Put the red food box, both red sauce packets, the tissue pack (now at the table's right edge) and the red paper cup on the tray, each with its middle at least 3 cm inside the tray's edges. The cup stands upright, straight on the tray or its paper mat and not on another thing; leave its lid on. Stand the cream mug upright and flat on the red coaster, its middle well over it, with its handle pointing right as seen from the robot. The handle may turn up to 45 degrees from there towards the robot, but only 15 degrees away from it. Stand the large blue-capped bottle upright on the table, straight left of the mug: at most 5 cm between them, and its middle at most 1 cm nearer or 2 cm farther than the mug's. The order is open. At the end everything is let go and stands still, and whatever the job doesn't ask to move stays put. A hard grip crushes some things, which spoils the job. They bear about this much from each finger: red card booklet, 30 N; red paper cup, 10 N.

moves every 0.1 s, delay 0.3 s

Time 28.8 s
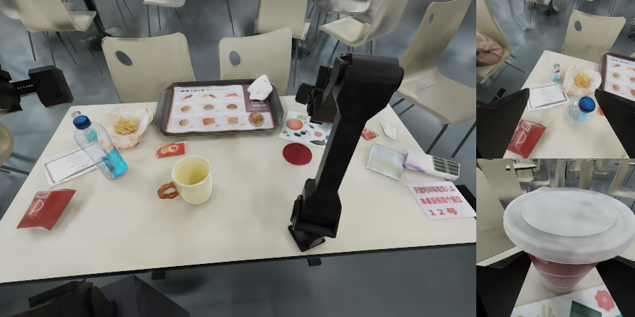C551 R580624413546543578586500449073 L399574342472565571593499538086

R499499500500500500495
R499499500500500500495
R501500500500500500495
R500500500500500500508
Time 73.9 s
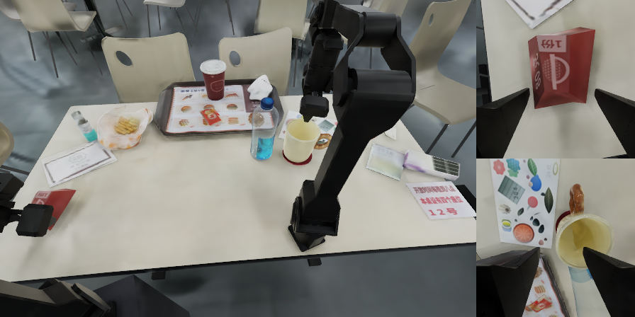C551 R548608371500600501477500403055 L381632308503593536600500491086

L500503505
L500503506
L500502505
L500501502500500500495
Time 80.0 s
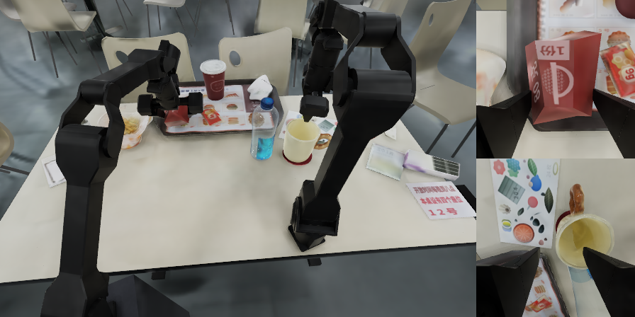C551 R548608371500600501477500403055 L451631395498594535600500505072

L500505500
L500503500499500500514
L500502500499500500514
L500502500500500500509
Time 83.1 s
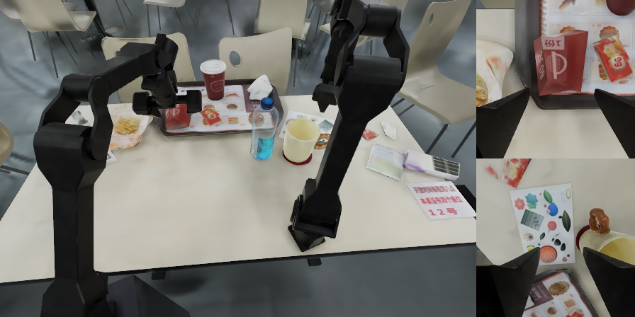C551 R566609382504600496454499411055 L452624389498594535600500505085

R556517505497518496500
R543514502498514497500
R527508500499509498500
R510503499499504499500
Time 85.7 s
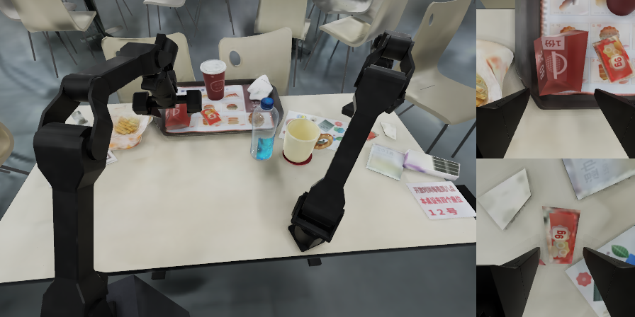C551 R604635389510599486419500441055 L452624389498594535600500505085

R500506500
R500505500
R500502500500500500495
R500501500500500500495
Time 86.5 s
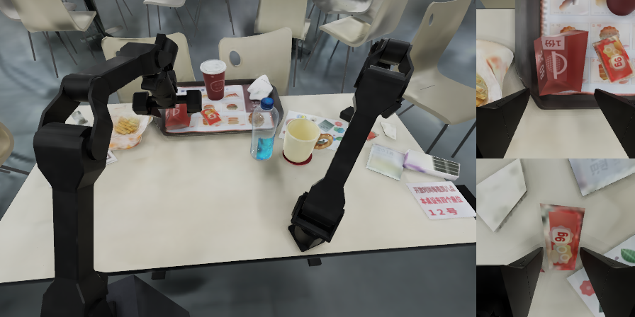C551 R604639389510599486419500441047 L452624389498594535600500505085

R500495500500500500490
R500490500500500500490
R500488500500500500490
R500488499500500500495
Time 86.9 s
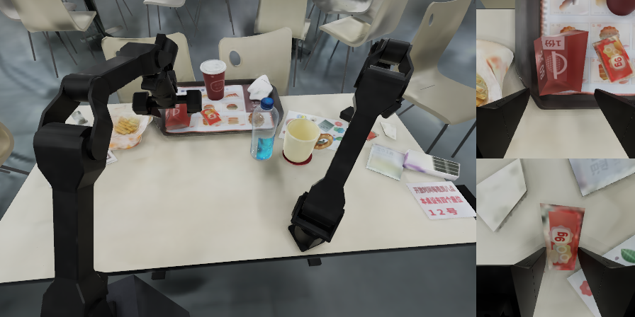C551 R604639389510599486419500441038 L452624389498594535600500505085

R500487500501500500495
R500487500501500500495
R499493500500500500505
R500497500
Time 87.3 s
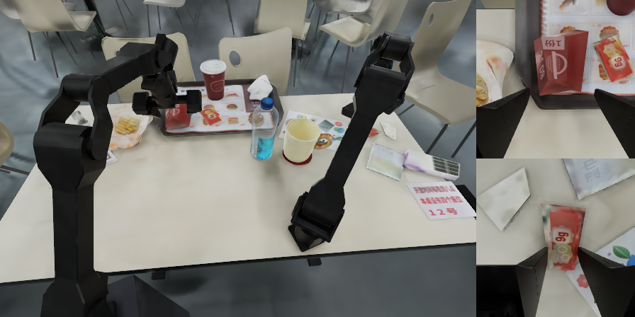C551 R604635389510599486419500441035 L452624389498594535600500505085

hold
hold
hold
hold
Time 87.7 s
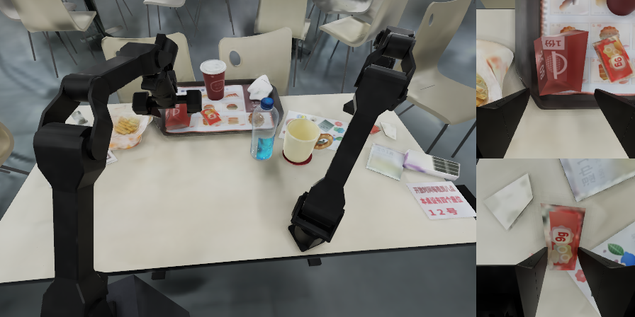C551 R604632389510599487419500441035 L452624389498594535600500505085

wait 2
R499500500500499501500
R495501502500496501500
R490500505500491501500
R486499509500486501500
R482498511501482501500
R478497512501479501500
R474497513501475502500
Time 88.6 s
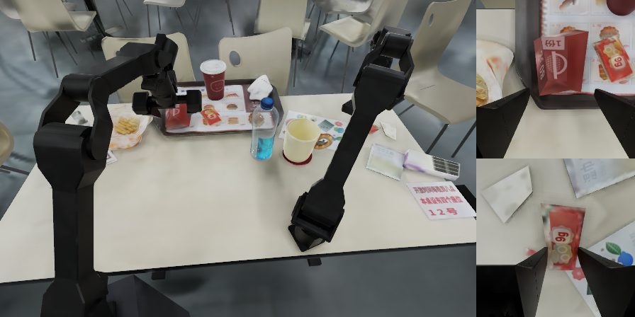C551 R602632391510599487424499435035 L452624389498594535600500505085

R470497513500471502500
R467497514500468502500
R464497514501466502500
R462497514501465502500
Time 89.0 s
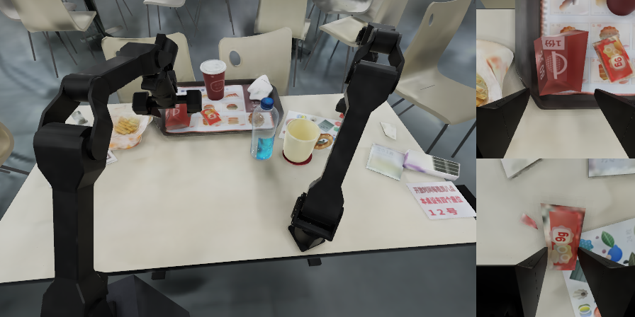C551 R592631396511599492448499415035 L452624389498594535600500505085

R460497512501463501500
R457497511501462500500
R457497508501461500500
R456497507501460500500
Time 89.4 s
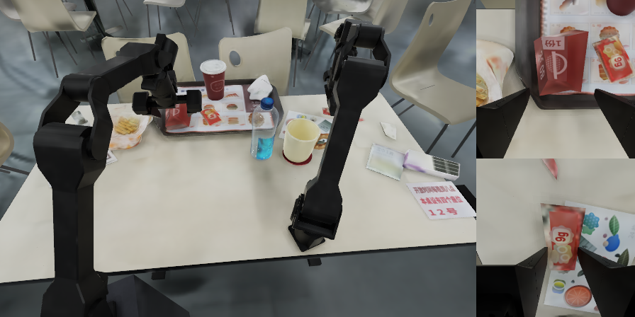C551 R578630402510599498493499400035 L452624389498594535600500505085

R456496505501460500500
R457496503501461499500
R458497501502462499500
R459498499502463499500
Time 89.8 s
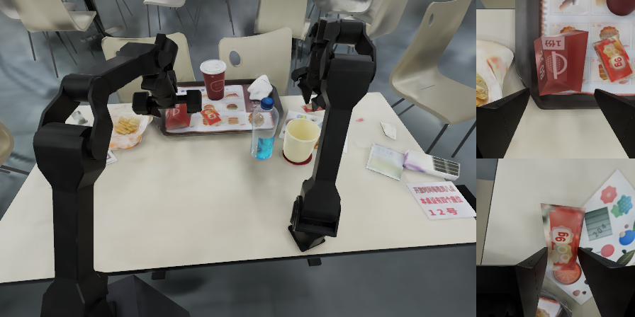C551 R561629405508600505546501411035 L452624389498594535600500505085

R461497498502465499500
R463497498502467498500
R466498496502470498500
R471498496502473498500
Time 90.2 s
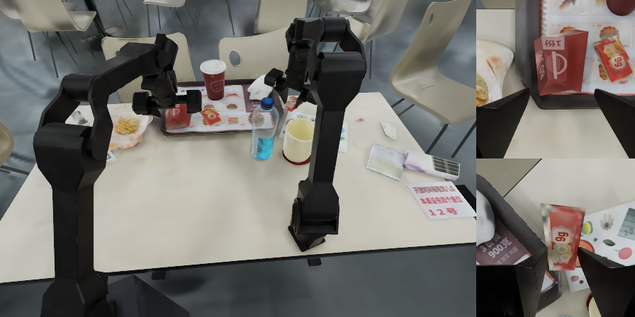C551 R544627406505599511584502446035 L452624389498594535600500505085

R474498495502476499500
R478498495502479499500
R482499496501483499500
R487500497501488499500
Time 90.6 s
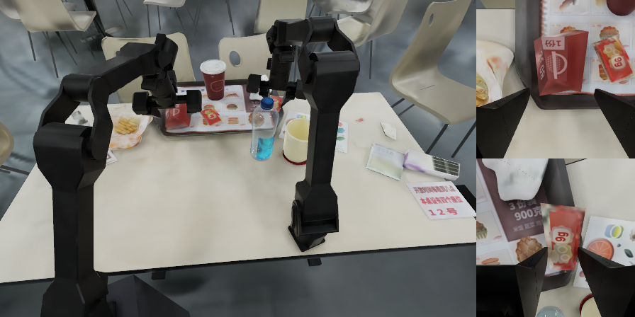C551 R531626405501599515599501483035 L452624389498594535600500505085

R493500498501493499500
R498500499
hold
hold
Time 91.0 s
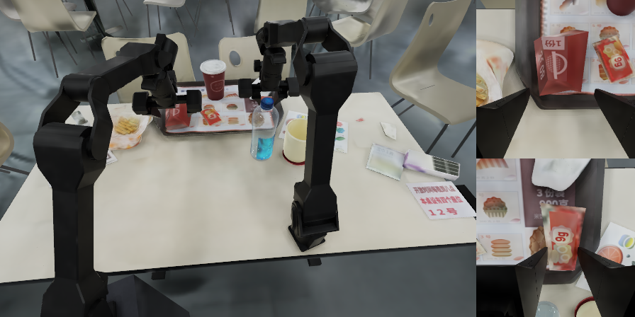C551 R524626403499599517600500506035 L452624389498594535600500505085

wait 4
R500506501
R499511500
R500515500
R500516500
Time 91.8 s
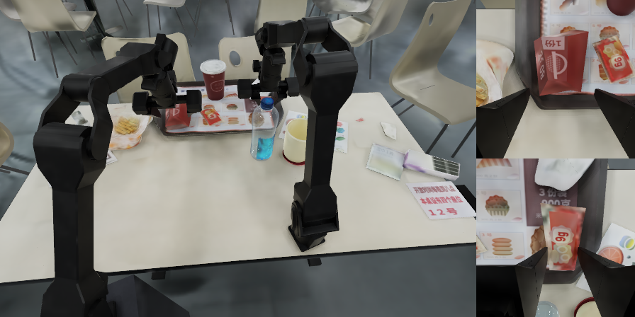C551 R524626403499598517600500506035 L452624389498594535600500505085

R500516500
R500514500
R500509501
R500507500
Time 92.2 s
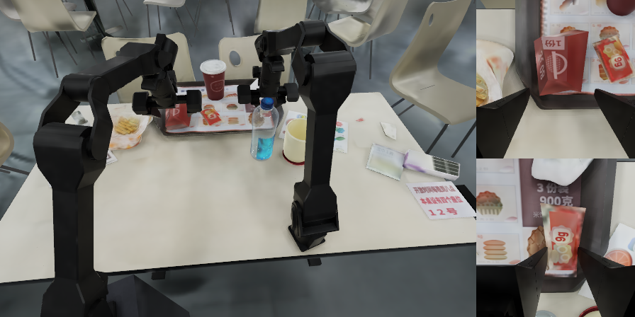C551 R524632403499598517600500506035 L452624389498594535600500505085

R500507500
R500507499
R500505500
R500503500499500500519
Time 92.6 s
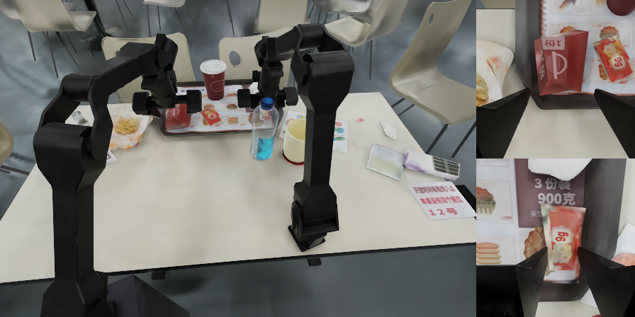C551 R524635403499598517600500506035 L452624389498594535600500505085

R500502500499500500519
R500501500500500500511
hold
R500496500
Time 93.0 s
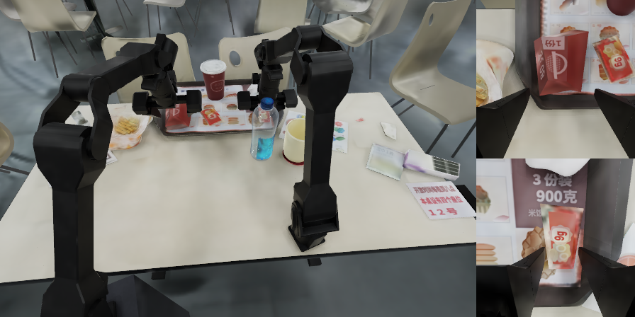C551 R524637403499599517600500506050 L452624389498594535600500505085

R500490500
R500488500
R500488500
R500489499
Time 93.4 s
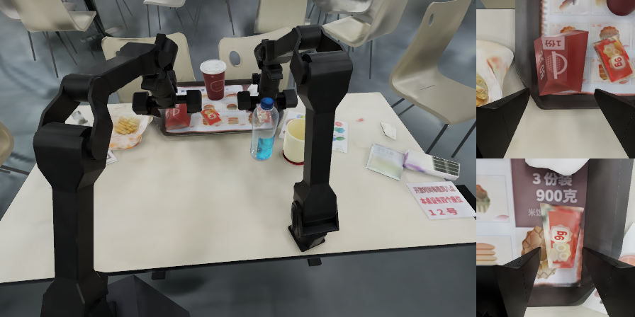C551 R524636403499599517600500506053 L452624389498594535600500505085

R500488500
R500489500500500501527
R500489501500500500527
R500493500500500500515
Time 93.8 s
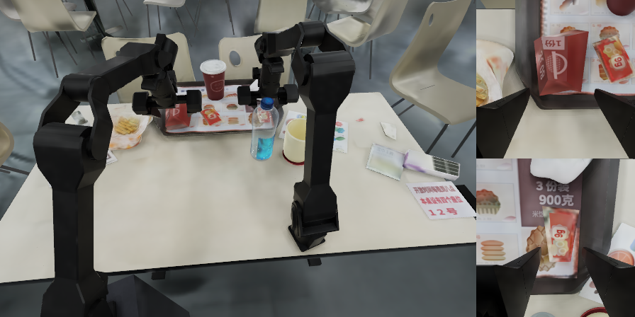C551 R524631403499599517600500506053 L452624389498594535600500505085

R499497501
hold
hold
hold
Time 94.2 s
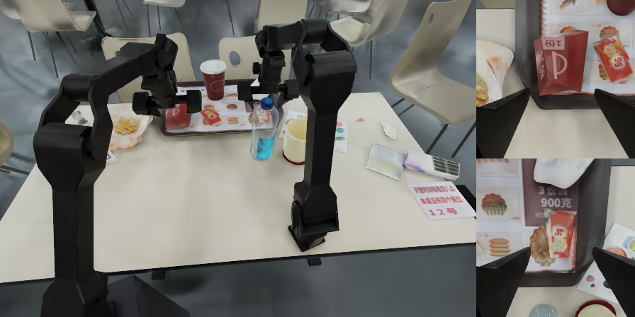C551 R524628403499599517600500506080 L452624389498594535600500505085

R505500501500502500500
R516500503499507501500
R533500505499515501500
R550500506498522502500
R566501504498528502500
R578500500497533503500
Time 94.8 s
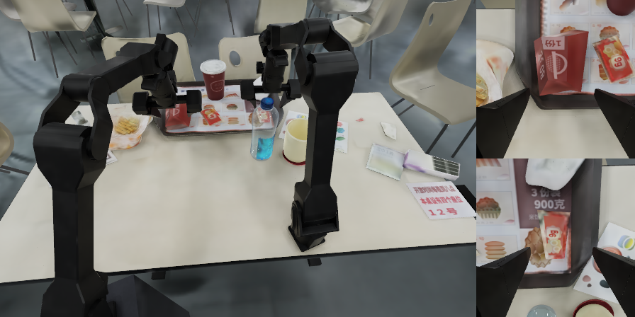C551 R529628404499599516600501500080 L452624389498594535600500505085

R588500493497538503500
R594499484497541503500
R597501474497543503500
R598500464498545503500
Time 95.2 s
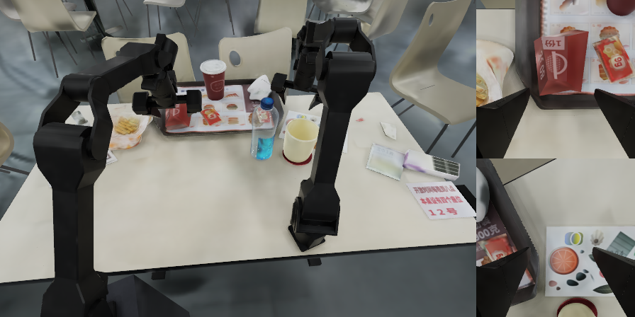C551 R556628405502599513592503460080 L452624389498594535600500505085

R595500453498545504500
R588500445498544504500
R579499439498542504500
R569500437499540503500
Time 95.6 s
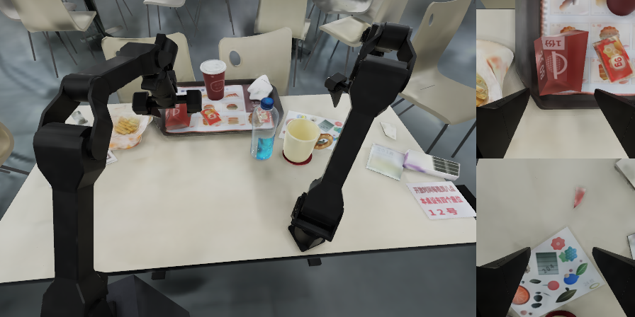C551 R595628392505600507552504415080 L452624389498594535600500505085

R558500438499536503500
R546500442499532503500
R534500450499526502500
R524500462499519501500
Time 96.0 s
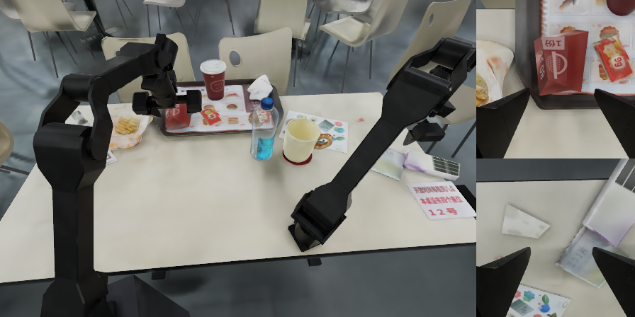C551 R625628367503600502497502400080 L452624389498594535600500505085

R513500478500511501500
R505500491500504501500
hold
hold
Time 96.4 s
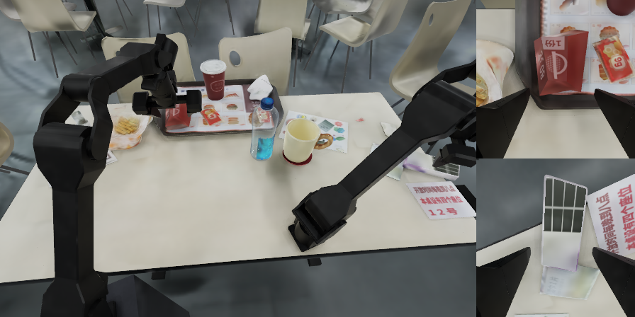C551 R638628349500600501464501407080 L452624389498594535600500505085

hold
hold
hold
R502505501500501500500
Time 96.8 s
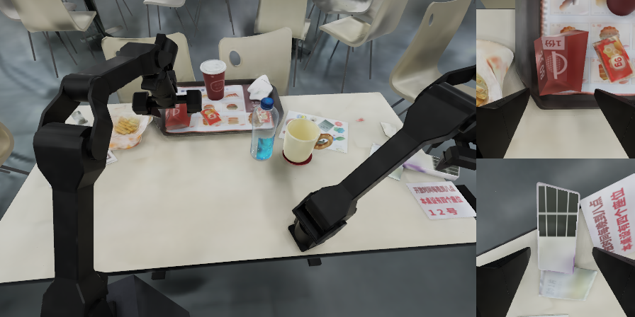C551 R638628348500600500463500407080 L452624389498594535600500505085

R504509501
R505511502
R505512501
R503512500
R502511500
R500509500
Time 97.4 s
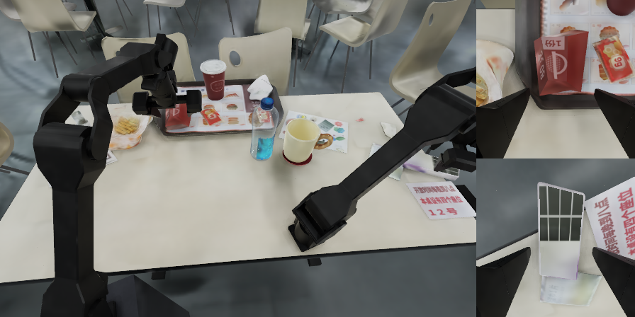C551 R639631348499600500462500407080 L452624389498594535600500505085

R500507500
R500507500
R500506500
R499505500
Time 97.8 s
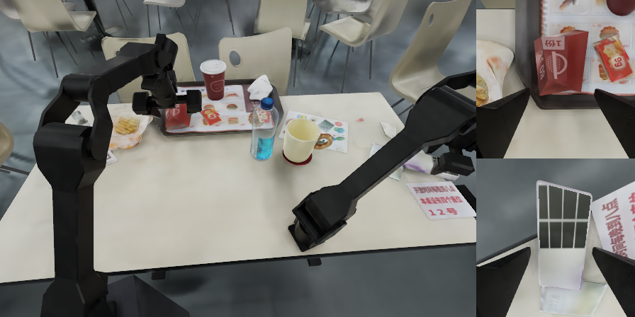C551 R640636349500600500462500408080 L452624389498594535600500505085

R499502500500501500495
R500502500500501500495
R500500500500500500492
R500500500500500500492
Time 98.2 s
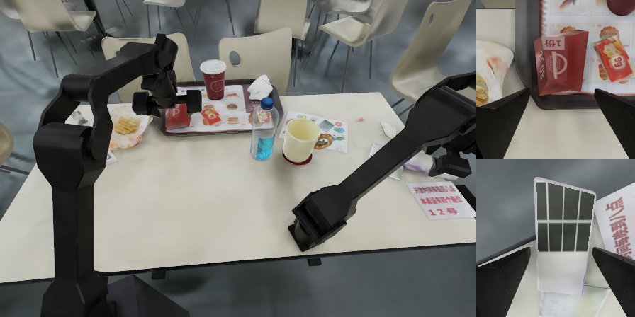C551 R640638349499600500462500408079 L452624389498594535600500505085

R500500499500500500495
R500500500500500500492
R500495500500500500492
R500490500500500500492
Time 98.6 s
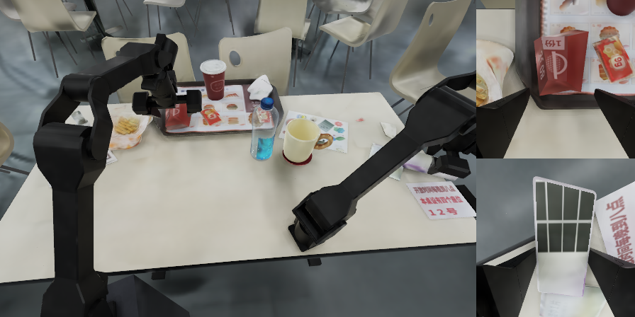C551 R640638349500600500461500408064 L452624389498594535600500505085

R500488499500500500492
R500487500500500499492
R500488500500500499492
R501487499500500500495
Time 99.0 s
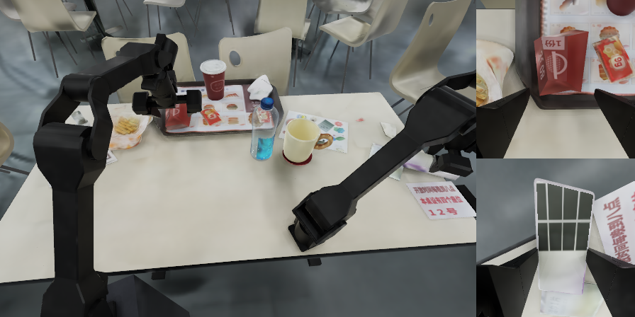C551 R640636349499600500461500408053 L452624389498594535600500505085

R501492499501500500495
R500497499500500500492
R500501500500500500495
R500500500500500500495
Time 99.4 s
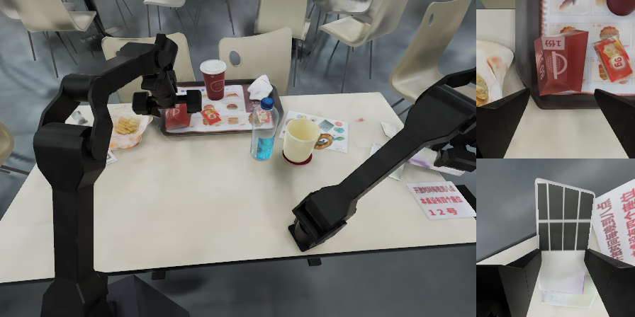C551 R640631349500600500461500408049 L452624389498594535600500505085

R501499500500500500495
R501500499500500500506
hold
hold
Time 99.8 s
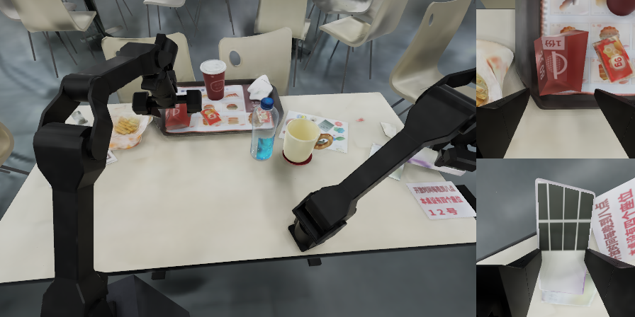C551 R640631349500600501461500408048 L452624389498594535600500505085

hold
hold
R498499504500499500500
R493498514500495500500
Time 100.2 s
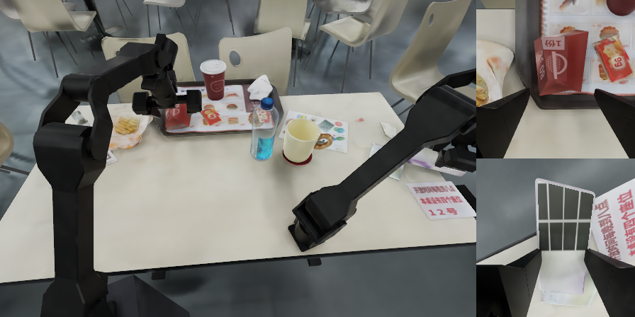C551 R640631348500600500461500408049 L452624389498594535600500505085

R485497527500489500500
R476496541500483500500
R467495551500478500500
R457493559500474499500
R446493563500470500500
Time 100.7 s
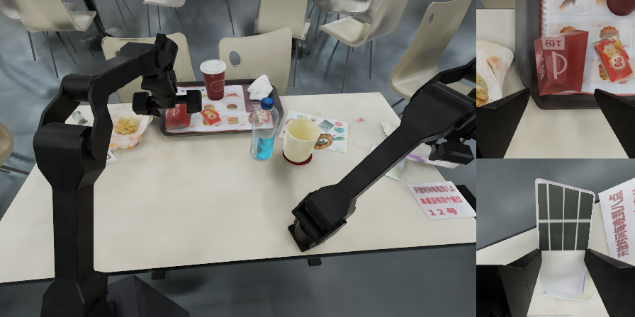C551 R636630356500600500471500404049 L452624389498594535600500505085

R435492565500467500500
R424491563500464500500
R414491558500462500500
R407491552499461500500
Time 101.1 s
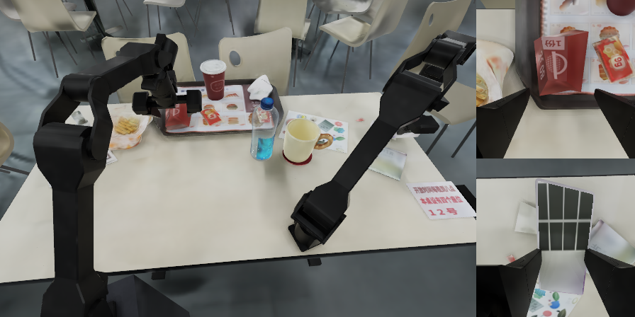C551 R618627380500600501508501400049 L452624389498594535600500505085

R400491544499461499500
R396491533500461499500
R397491522500462500500
R400490512500464500500
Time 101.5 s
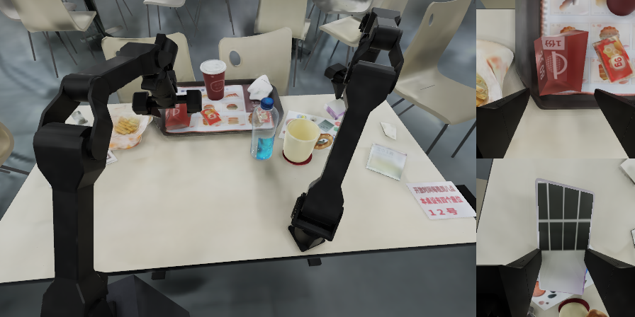C551 R583623403499600500558501418049 L452624389498594535600500505085

R403491504500465500500
R411494495499468500500
R422494491500472500500
R434495487500476500500
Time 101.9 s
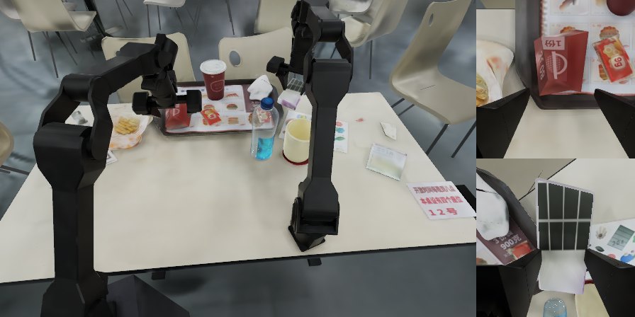C551 R542620412499600500591501458049 L452624389498594535600500505085

R447496487500480500500
R462497489500486500500
R479498493500492500500
R492499497500497500500
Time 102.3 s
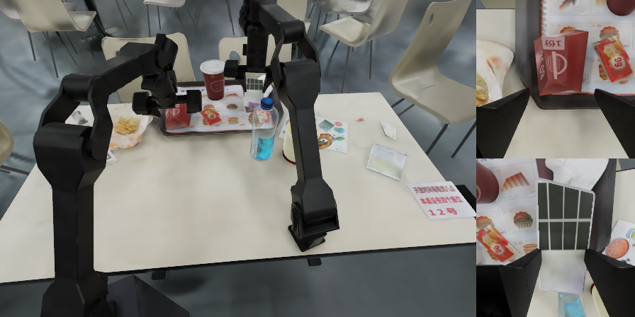C551 R510617408499600500600501499049 L452624389498594535600500505085

hold
hold
hold
hold
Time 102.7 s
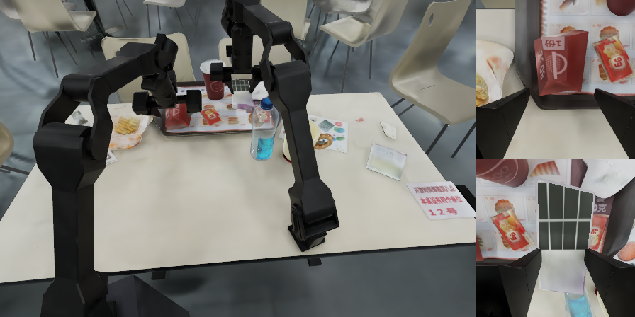C551 R504616406499600500600501506049 L452624389498594535600500505085

R500505500
R499512500
R500515500
R500514500
R500514500
R500513501
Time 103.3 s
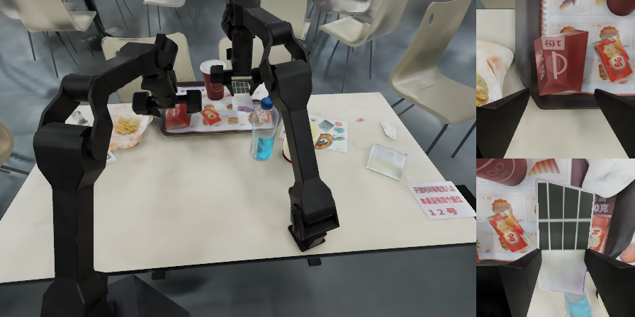C551 R504619406499600500600501505049 L452624389498594535600500505085

R500514500
R500514500
R500514500
R500514500
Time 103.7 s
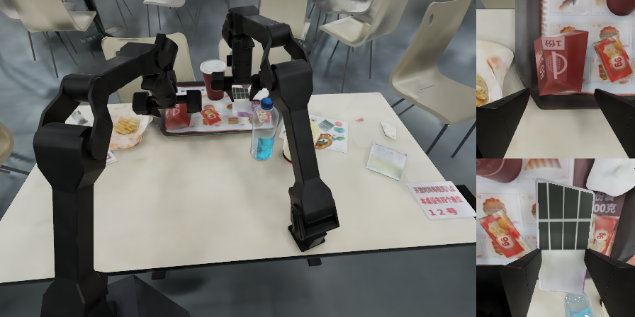C551 R504625406499600500600501505049 L452624389498594535600500505085

R499515500
R500515500
R501512500
R500509499
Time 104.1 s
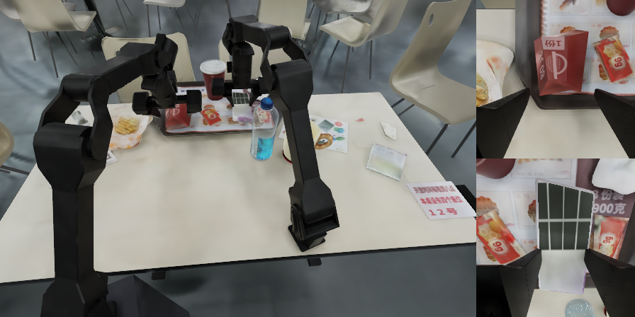C551 R504630406499600500600501506049 L452624389498594535600500505085

R500507500
R500506500
R500503500500500500529
R500502499500500500529
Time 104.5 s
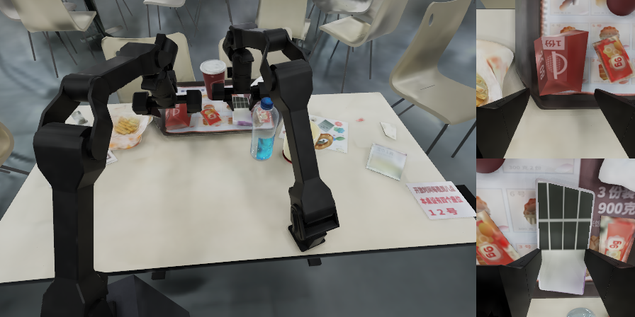C551 R504634406499600500600501505049 L452624389498594535600500505085

R500502499500500500518
hold
R500494500
R500488500
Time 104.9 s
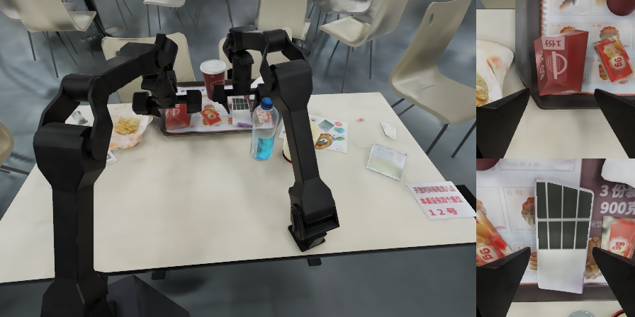C551 R504635406499600500600501505078 L452624389498594535600500505085

R500485500
R500486500
R500486500
R500486500
